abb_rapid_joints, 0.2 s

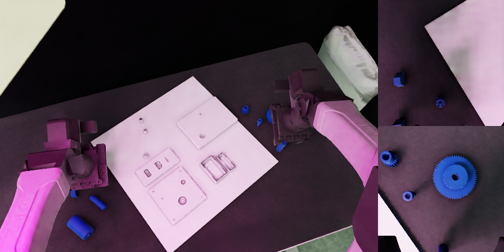R joints -14 110 80 -42 0 0, 375 -343 40, 30 -7 -95, -25 -97 0, 37. L joints -10 117 91 -44 0 0, 421 174 45, 34 -6 -94, -19 -98 -1, 53. Camera 144 8 757, 45 -15 -88, -31 -95 0
T_ROB_R: MoveAbsJ [-14.1,110.2,80.2,-42.1,-0.1,0.3], vmax, fine, tool0;
T_ROB_R: g_MoveTo 36.9;
T_ROB_L: MoveAbsJ [-10.2,116.8,90.5,-43.6,-0.4,0.5], vmax, fine, tool0;
T_ROB_L: g_MoveTo 52.8;

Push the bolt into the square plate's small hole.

T_ROB_R: MoveAbsJ [-11.9,112.7,90.3,-47.6,-0.1,0.3], vmax, fine, tool0;
T_ROB_R: g_MoveTo 36.1;
T_ROB_L: g_MoveTo 52.5;
